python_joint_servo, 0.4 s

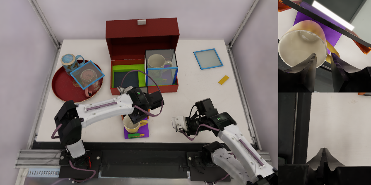R joints 22 44 31 -55 -39 -69, 115 -170 95, 3 70 -72, 99 10 14, 0. L joints -64 99 82 -70 -23 -95, 168 29 124, 34 16 -93, 54 -84 5, 28. Camera -174 9 981, 49 2 -87, 1 -100 -1
right.servo_j([0.392, 0.774, 0.545, -0.958, -0.682, -1.204])
right.gripper.move(0.000)
left.servo_j([-1.125, 1.726, 1.432, -1.215, -0.399, -1.666])
left.gripper.move(0.028)

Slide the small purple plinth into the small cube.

right.servo_j([0.938, 0.610, 0.368, -0.506, -0.215, -0.609])
left.servo_j([-1.101, 1.507, 1.436, -1.297, -0.483, -1.745])
